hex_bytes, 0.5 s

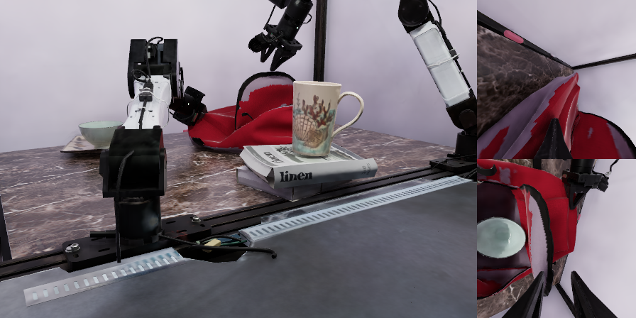R 86 37 1222, -42 83 38, -60 -56 57, 39. L -103 187 1275, 48 37 80, 45 -88 14, 0. Camera 269, 0 25 97, 100 1 0

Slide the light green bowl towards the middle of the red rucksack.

7EB7308BE8557DB7F4915800800800800800800FFF
